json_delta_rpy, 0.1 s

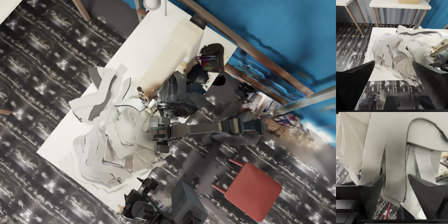R 400 53 55, 25 30 -92, 55 -82 -12, 57. L 350 302 265, 75 -1 -66, -1 -100 1, 86. Camera 336 60 1283, 9 -12 -99, -81 -59 0

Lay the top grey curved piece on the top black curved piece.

{"right": {"position": {"x": -0.2, "y": -0.6, "z": 1.1}}}
